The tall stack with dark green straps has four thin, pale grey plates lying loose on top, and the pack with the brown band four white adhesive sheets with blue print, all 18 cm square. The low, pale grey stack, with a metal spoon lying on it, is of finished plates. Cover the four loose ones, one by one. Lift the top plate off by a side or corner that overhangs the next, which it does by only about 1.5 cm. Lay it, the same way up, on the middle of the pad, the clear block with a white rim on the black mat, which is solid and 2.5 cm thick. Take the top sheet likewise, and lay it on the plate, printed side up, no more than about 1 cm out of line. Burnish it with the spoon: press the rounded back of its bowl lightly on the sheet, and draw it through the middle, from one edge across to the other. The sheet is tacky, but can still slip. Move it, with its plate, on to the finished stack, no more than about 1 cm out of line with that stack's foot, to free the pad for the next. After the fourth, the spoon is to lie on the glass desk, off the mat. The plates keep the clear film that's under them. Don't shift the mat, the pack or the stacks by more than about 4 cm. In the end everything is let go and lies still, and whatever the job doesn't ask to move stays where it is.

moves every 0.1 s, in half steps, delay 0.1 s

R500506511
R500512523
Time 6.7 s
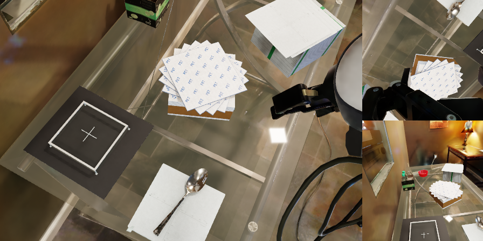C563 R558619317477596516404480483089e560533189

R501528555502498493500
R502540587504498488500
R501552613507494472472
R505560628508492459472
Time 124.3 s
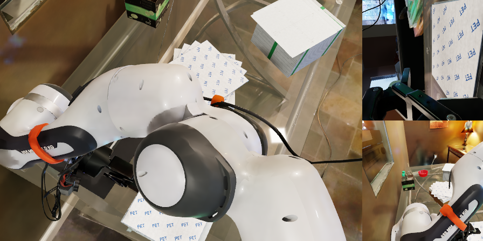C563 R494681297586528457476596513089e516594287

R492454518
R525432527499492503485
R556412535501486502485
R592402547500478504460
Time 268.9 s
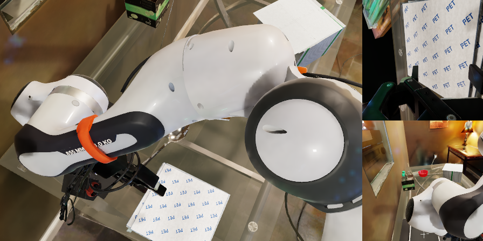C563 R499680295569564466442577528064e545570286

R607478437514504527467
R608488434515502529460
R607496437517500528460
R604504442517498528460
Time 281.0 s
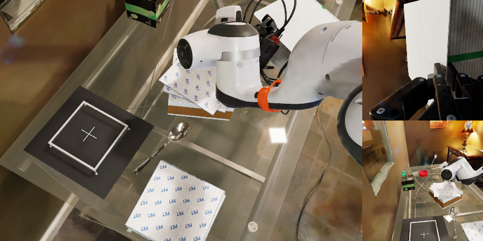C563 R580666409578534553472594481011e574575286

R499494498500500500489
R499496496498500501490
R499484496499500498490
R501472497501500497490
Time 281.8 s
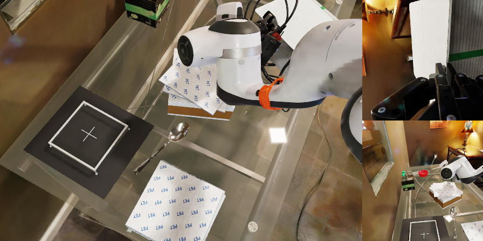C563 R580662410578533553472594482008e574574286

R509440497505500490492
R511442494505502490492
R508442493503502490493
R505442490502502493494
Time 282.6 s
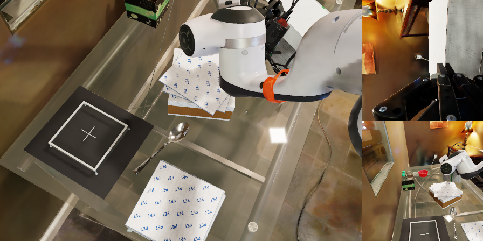C563 R581651413579529555475596485004e574570284

R502476478
R502480478
R502482478
R502480478
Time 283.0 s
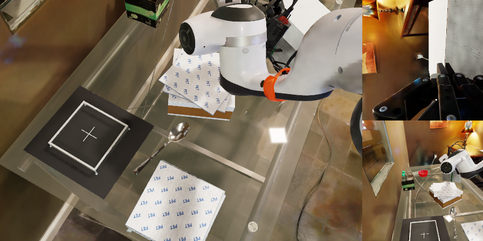C563 R581650413579529555476596485004e574569283

R503480480
R503484486
R503490490
R503498497
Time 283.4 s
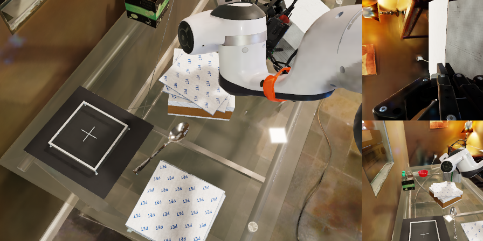C563 R581647410580528554477596484004e573567282

R503504501
R503504503
R501504504
R498502505
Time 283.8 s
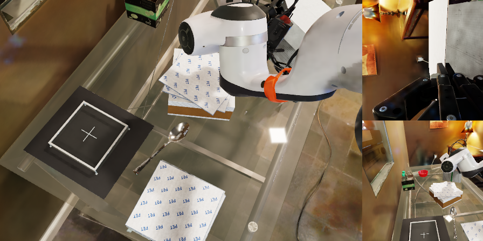C563 R582647410580528553477596484004e573566282

R496502506
R496502506
R496502506
R496502506
R496502506
R498502505
R500502504
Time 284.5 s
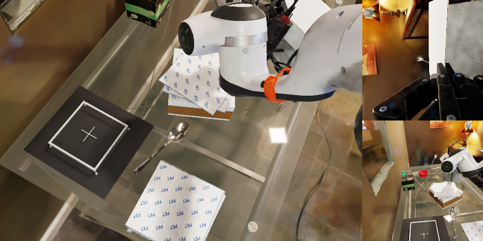C563 R582648410580528553477596484004e573567282

R500502504
R501502504
R501502504
R501504502
R499504503
R499504503
R499504503
hold
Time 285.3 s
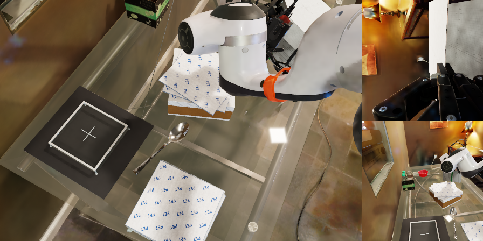C563 R582648410580528553477596484004e573567282

hold
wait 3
R492492495
R483486489
R451482471500498500495
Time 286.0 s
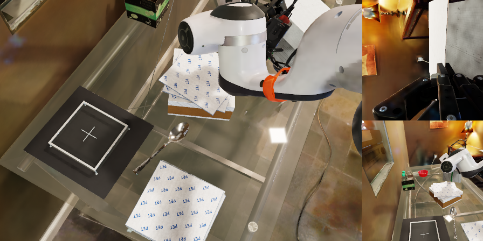C563 R581648410580528553477596484004e573567282

R425476453500496500495
R393476424500496500495
R374474402499494498495
R365474388500492496495
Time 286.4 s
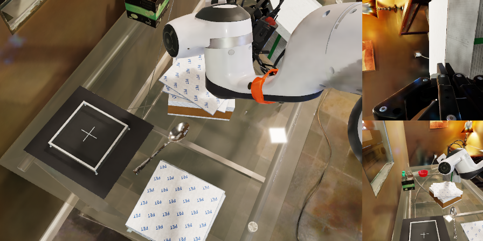C563 R567648406577530556475595483004e569565281

R365476384500490496495
R371478382500490496495
R376480384500490496495
R378480385500488496495
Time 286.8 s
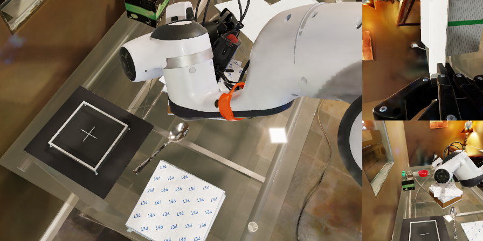C563 R543647393573531561476595481004e562560279

R377482388500486496495
R378484390502486495495
R381484391502486495495
R381488391502484495495
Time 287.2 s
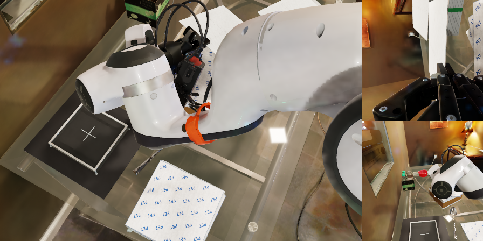C563 R521648379567531567477595479004e555557278

R381490393502484495495
R382492394502484495495
R382496394502484495495e439488484
R383504396500486496495e436496489
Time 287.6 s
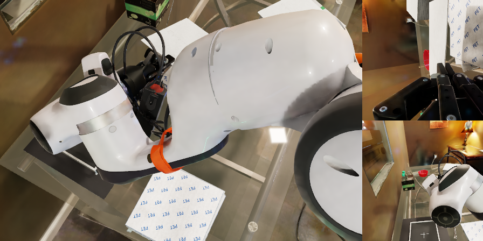C563 R502649367561531573479595477004e547556277

R383510396501486497495
R383520398501486497495
R386532399501488497495
R389544402499490498495
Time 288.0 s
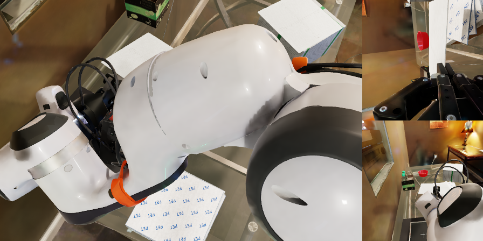C563 R480651352553530579482595476004e536558276

R388554405499492498495
R390564411497494499495
R391570413499494498495
R400576420
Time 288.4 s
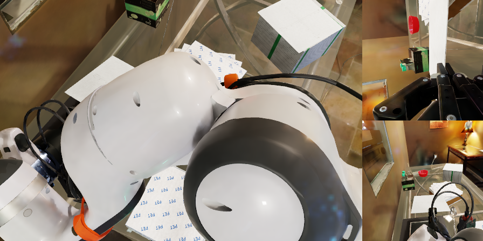C563 R461659337546531583484595474004e524565277

R407578428501498497495
R423578441
R436574453
R455566472
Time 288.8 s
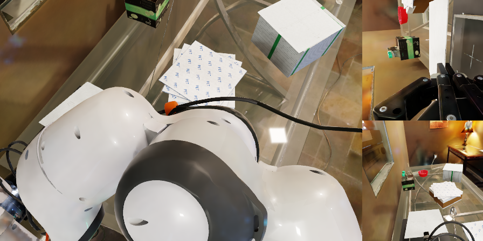C563 R447671325543531585485595473004e510576277

R470558483
R485542495
R494526500
R499510503
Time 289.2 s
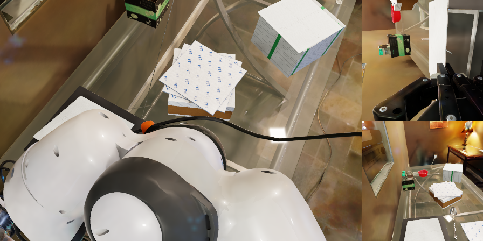C563 R441681321544530585485595473004e503585276

hold
hold
hold
hold
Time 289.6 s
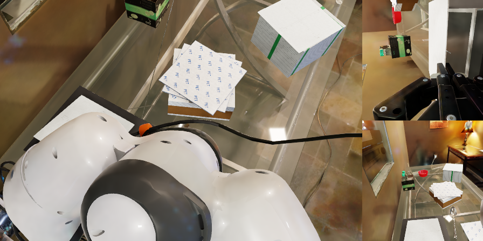C563 R441681322545530584485595474004e502587276

hold
hold
hold
hold
hold
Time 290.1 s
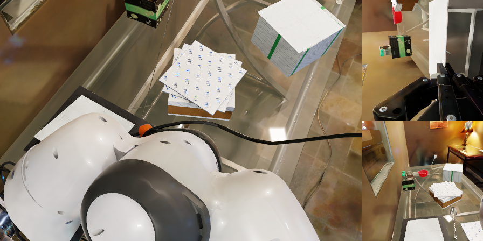C563 R441682322545530584485596474004e502587276

hold
R501498497498498501540
R501498497498498501540
R501498497498498501540
R503496501498498501540
